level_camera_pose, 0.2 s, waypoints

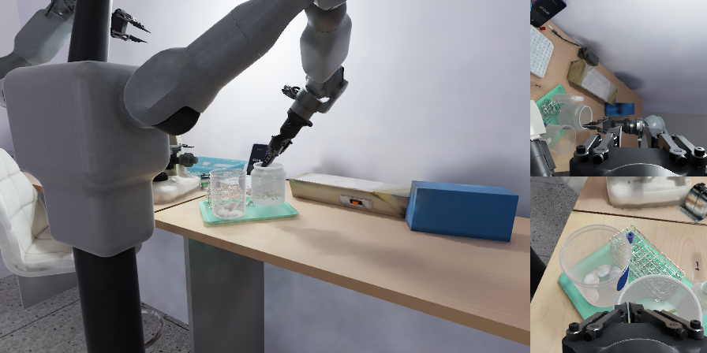R -7 193 964, -54 82 18, 36 4 93, 5. L -388 -205 1164, 90 41 -14, 39 -91 -12, 32. Camera 336, 0 22 98, 100 0 0
R498548491446582518536504593005 L403449541590541486539409488032

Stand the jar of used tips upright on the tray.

R498552490446582517536504593000
